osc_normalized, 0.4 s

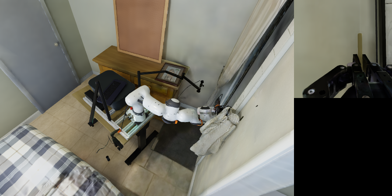R 740 537 260, 86 37 34, 39 -92 0, 11. Camera 652 -603 1281, -46 51 -73, 74 67 0

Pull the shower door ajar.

[-0.167, -0.036, 0.004, 0.001, -0.006, -0.030, 1.00]
